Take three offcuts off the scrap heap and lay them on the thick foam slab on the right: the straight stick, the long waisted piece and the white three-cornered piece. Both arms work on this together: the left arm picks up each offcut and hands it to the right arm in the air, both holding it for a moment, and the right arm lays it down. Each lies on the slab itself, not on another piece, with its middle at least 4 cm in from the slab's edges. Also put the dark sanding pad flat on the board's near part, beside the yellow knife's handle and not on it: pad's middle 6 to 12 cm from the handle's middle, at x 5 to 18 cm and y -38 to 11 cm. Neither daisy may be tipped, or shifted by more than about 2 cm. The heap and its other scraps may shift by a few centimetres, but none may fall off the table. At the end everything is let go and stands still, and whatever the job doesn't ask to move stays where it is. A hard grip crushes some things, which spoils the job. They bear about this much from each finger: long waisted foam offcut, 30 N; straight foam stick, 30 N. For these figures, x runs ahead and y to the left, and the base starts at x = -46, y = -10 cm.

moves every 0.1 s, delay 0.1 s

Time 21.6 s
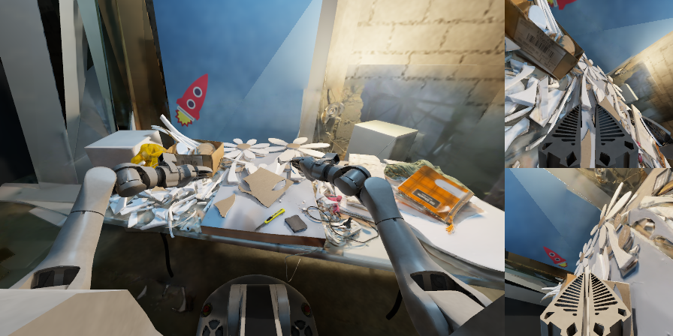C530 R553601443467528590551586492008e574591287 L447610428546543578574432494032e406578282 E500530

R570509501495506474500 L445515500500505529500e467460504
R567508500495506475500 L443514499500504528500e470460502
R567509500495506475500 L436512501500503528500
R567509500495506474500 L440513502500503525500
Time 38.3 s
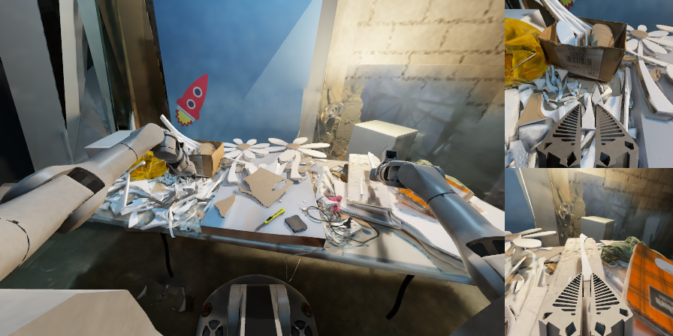C530 R655615438538548579591492460017e598577294 L419627444493579561599499512032e408542316 E500530

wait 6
R501511503 L498511503
R503521506 L498520507500501501500
R503521507 L500523508
R503516507501499500500 L501520508
R501510505 L501516506500501500500
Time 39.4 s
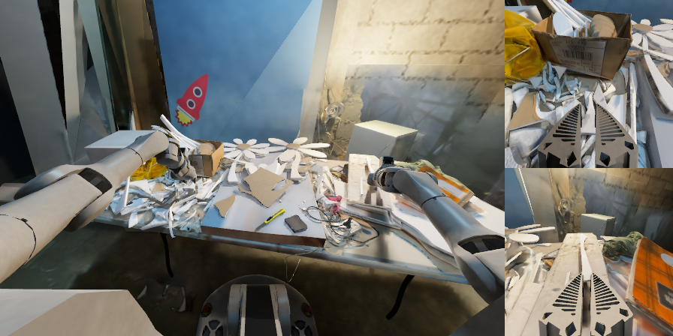C530 R656623440538549579592492461017e596578295 L418635446493579561599500512032e411542318 E500530

R502505503 L501512505
R500500502 L501506504
R500498502 L501503502
R500498502501500500524 L501501501501500500495
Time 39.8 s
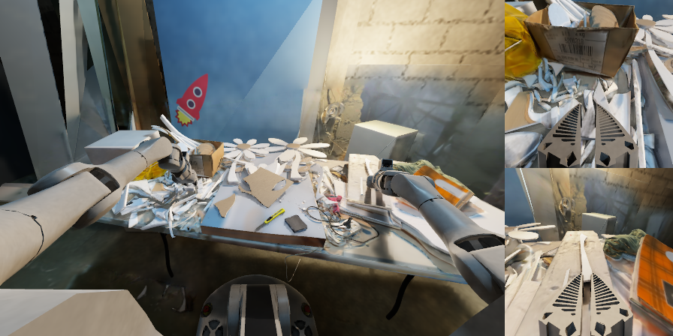C530 R656625440538549579592492461017e596577296 L418639447493579561599501511032e414542320 E500530

R500498502501500500524 L501500501501500500495
R500498501501500500515 L501500500500500500493
R499498501 L500500500500500500493
L500500500500500500493
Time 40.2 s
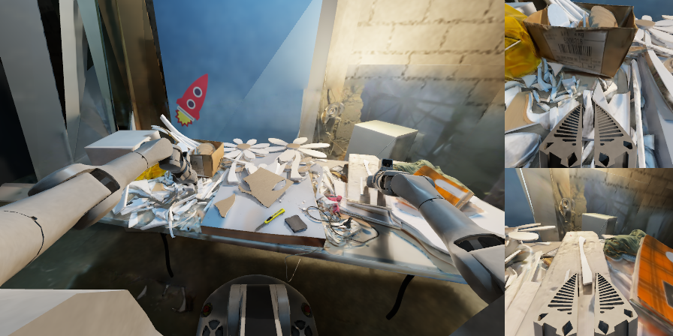C530 R656625441538548579592492461039e596577296 L418639448493578562599501511024e414542320 E500530

L500500500500500500493
L500500500500500500493
L500500500500500500493
L500500500500500500493
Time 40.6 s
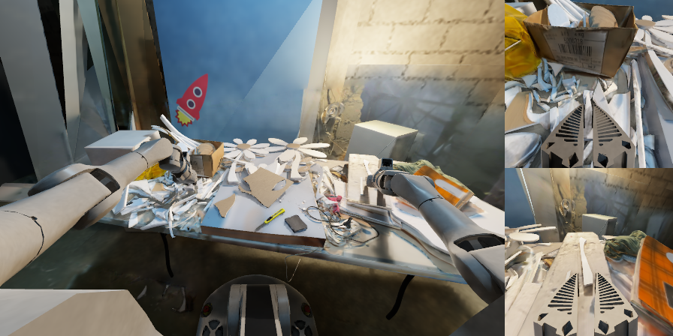C530 R656624441537548579592492461039e596577296 L418639448493578562599501511018e414542320 E500530

L500500500500500500495
L500500500500500500495
L500500500500500500507
hold
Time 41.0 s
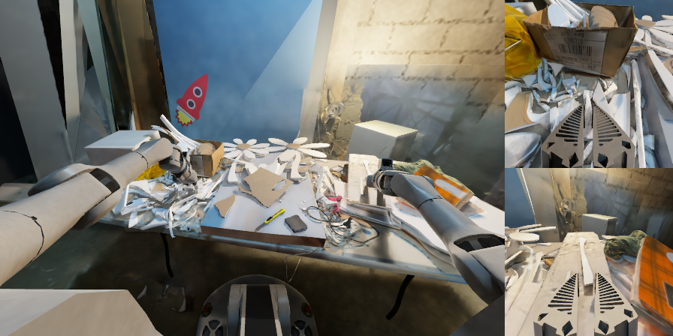C530 R656625441537548579592492461039e596578296 L418639448493578562599501511018e414542320 E500530

hold
hold
R499484496 L502487500500500499500
R497468492 L504474500500500498500
R490459486499500501500 L511459498501500493500
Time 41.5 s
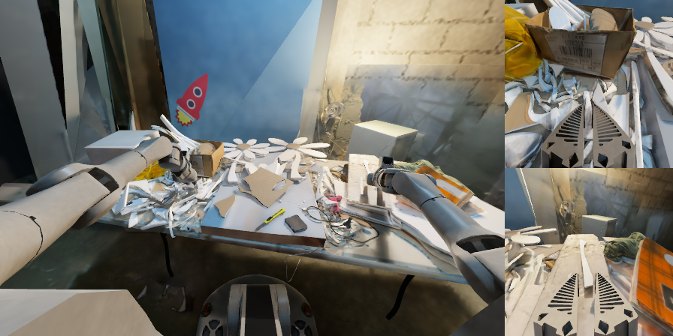C530 R655620440538547580592493461039e597578295 L419636448493578562599500511018e413542319 E500530

R484457483499500503500 L517452496502500489500
R466465486500497508495 L526458492503499484500
R452477490501496513495 L535467489503499480500
R438490494502494518494 L543480486504499476500
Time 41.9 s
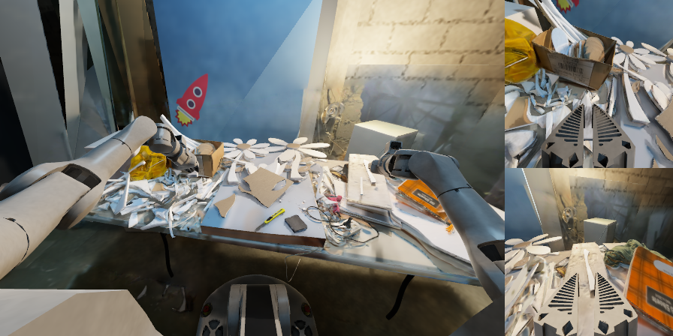C530 R647603435532549581592502462036e599578292 L428617448508575566597479513018e406542314 E500530

R430498498503493521500 L548488485505498474500e491538473
R428501499503493522500e471513505 L550493484504497473500e497544472
R426500500503494523500e468512506 L556496483504498472500
R422501500503493524500 L557495484505498471500
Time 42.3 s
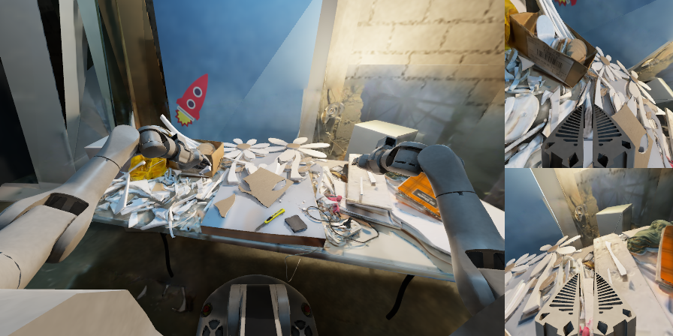C530 R621599435511551585590531470031e591582293 L448608443532562572582444512018e402555304 E500530

R426499500503493523500 L556493485505498471500
R427499499503493523500 L555492485505498471500
R426498499503493523500 L555490486505498470500
R426498499503494523500 L555490485505498470500
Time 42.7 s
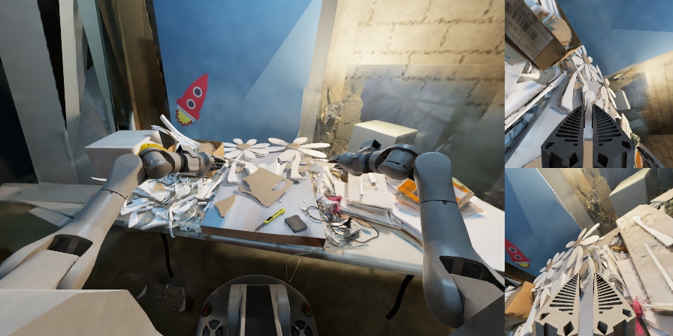C530 R592598435486546588577561480031e580586293 L470602439551538577552415508017e406571293 E500530

R428497500503494523500 L554489486505498470500
R429496500504494523500 L551488487504498472500
R429495500504494524500 L547488488504498474500e540532482
R427496499503494524500 L535490491503498480500e533523486
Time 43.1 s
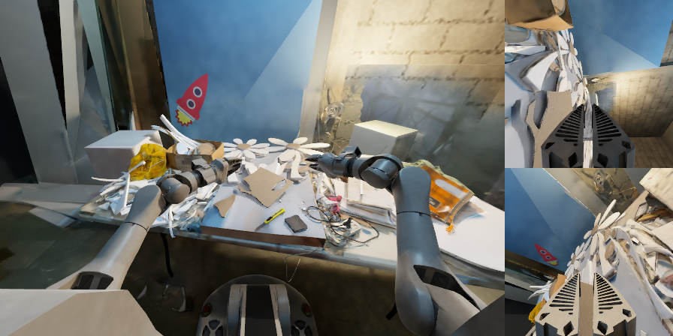C530 R564596435466533588555583490031e568589291 L491596434558510581514401502017e417584285 E500530

R426496499503493524500 L526497493501499486500
R426496499504493524500 L511500498501499494500
R428496499504494524500 L503501499
R432497499503494522500
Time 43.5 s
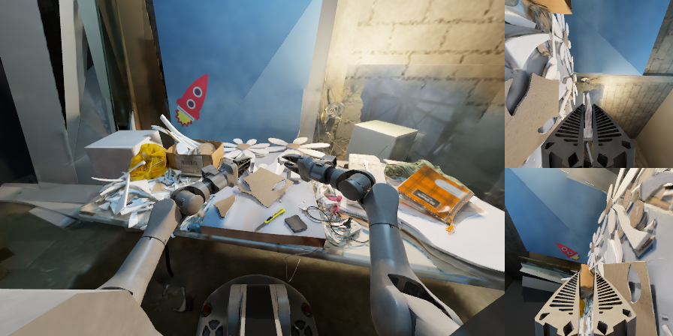C530 R536594435451514586525597499031e557591289 L500593432558498582498400499017e425590282 E500530

R437498499502495520500
R454498500502496515500
R467499500501497510500
R485500500501499505500
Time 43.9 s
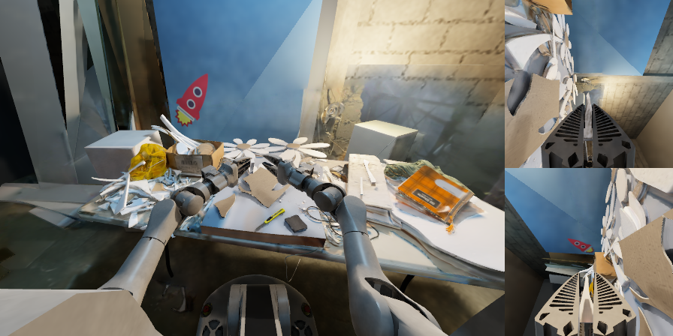C530 R514593435444498583500600503031e548590287 L500594432558499582498400500017e425590282 E500530

R493497501
R498498501
R497498500
R497498500
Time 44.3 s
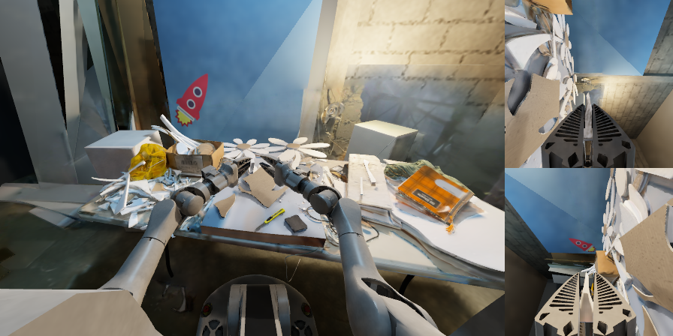C530 R512594435444496583497600503031e547590287 L500594432558499582498400499017e425590282 E500530

R497498500
R498498500
hold
hold
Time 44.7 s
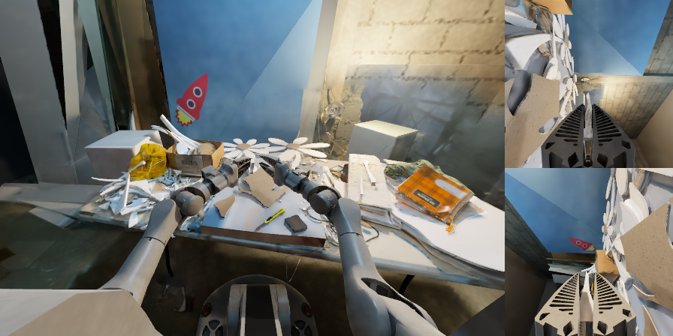C530 R511593435444495582497600504031e547590287 L500594432558499582498400499017e425590282 E500530

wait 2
R490499505499499500500
R480499509
R478499509498500500495
R480499508499500500495
R486500505499500500495e502500501
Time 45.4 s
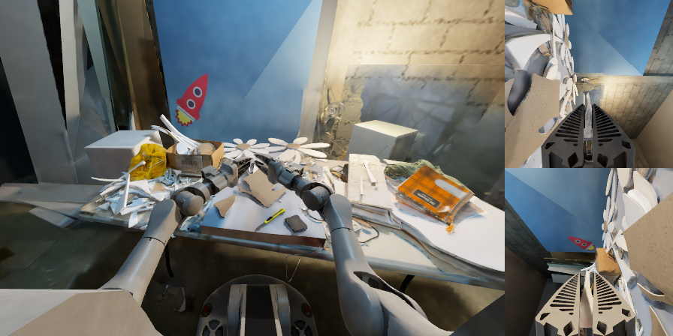C530 R504593438443497582497600502027e545588289 L500594432558499582498400499017e425590282 E500530

R493499503e506502499
R503503502499501500493
R502503501499500500493
R500503500500500500493
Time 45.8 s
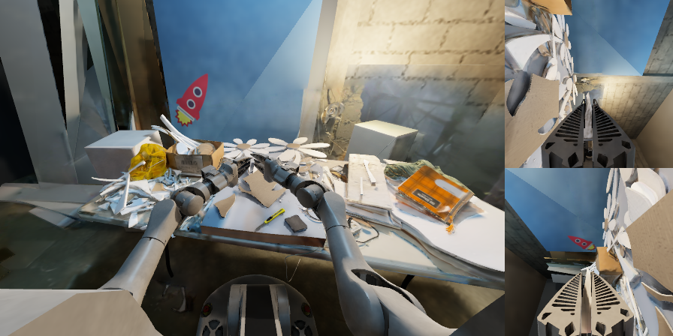C530 R501592439443497582497600502019e545588289 L500593432558498582498400499017e425590282 E500530

R500502500500500500494
R501501499500500500495
R501501499500500500495
hold
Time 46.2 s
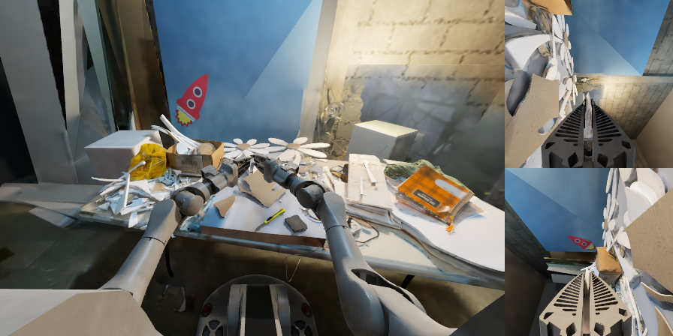C530 R501592439443497582497600502011e545588289 L500593432558498582498400499017e425590282 E500530

hold
hold
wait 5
L500500500500500500519
L500500500500500500519
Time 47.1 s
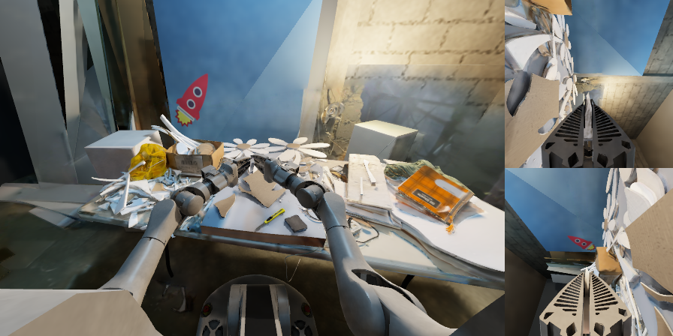C530 R501593439443497582497600502011e545588289 L500593432558498582498400499020e425590282 E500530

L500500500500500500512
hold
hold
hold
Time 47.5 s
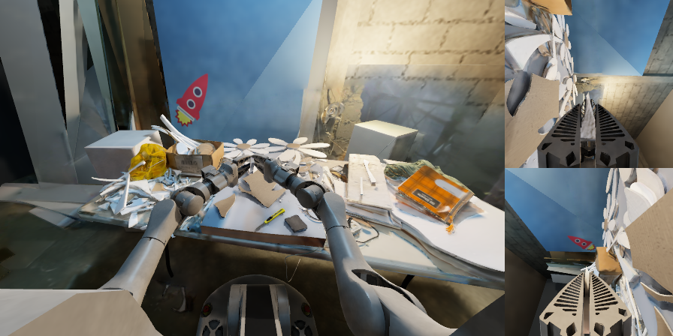C530 R501593439443497582497600502011e545588289 L500593432558498582498400499034e424590281 E500530

hold
L488500491
L475500481
R517500499499500499500 L470500472
R533501497499500498500 L471501468
R548506495498502492500 L479502473
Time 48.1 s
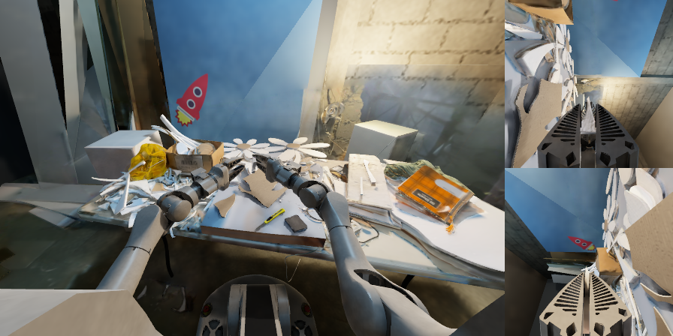C530 R506592439443497582497600502011e547589289 L490593425557498582498400499034e420591274 E500530

R555510494497503486500 L487502478
R562512494497505480500 L495501488
R566514494496506477500 L500500495
R569515494495507475500 L501498498
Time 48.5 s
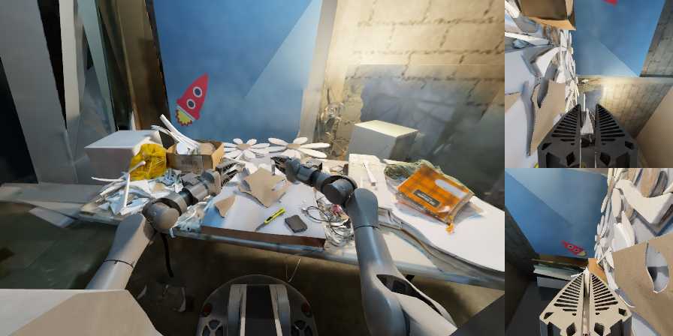C530 R528595437449511585517598497011e556591288 L484594418557499582499400500034e417591267 E500530

R569515495495507474500 L501497499
R568514495495507474500 L501497499
R570513495495507474500 L501497499
R570512495496507475500
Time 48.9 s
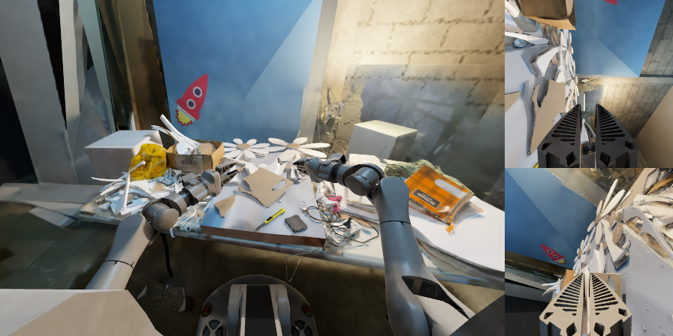C530 R555601435465533588550586487011e566592287 L485594418557499582498400500034e417591267 E500530

R571512495496507475500
R572511495495507474500
R570512495495507474500
R569509496495507474500
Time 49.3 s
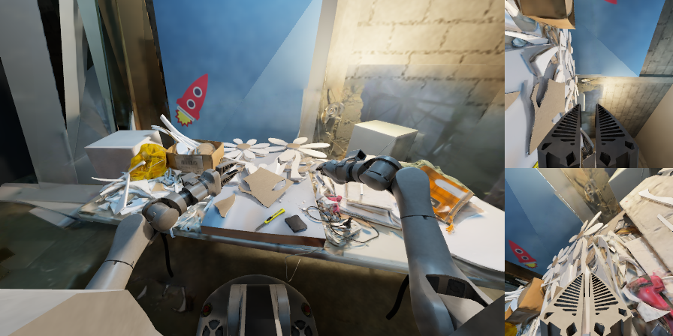C530 R583606432488547587574563476011e576591287 L485593418557498582498400499034e417591267 E500530

R571509496495507474500
R571508496495507475500
R571509495496507476500e515495500
R572507496496507477500e514496499
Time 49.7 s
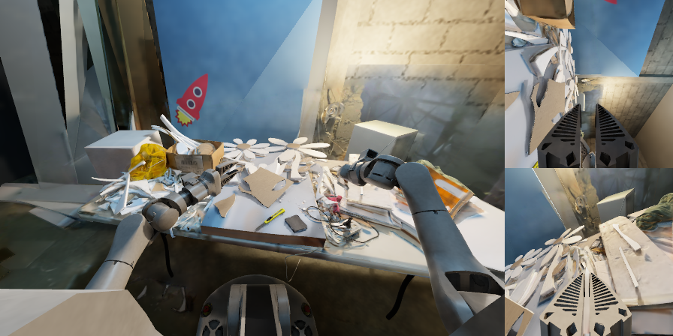C530 R610611430515553583588531465011e584589286 L485593418557498582498400499034e417591267 E500530

R567510496496506479500
R568510497497505481500
R566510497497505483500
R552516499498504488500
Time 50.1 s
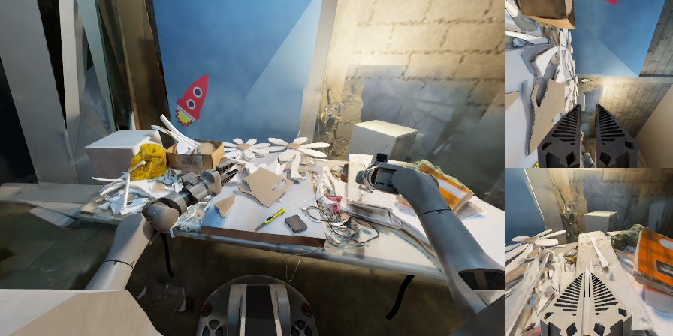C530 R636615428535550579590503457010e590587285 L485593418557498582498400499034e417591267 E500530

R539520503499503492500
R523518505500502495500
R512515506
R505508506
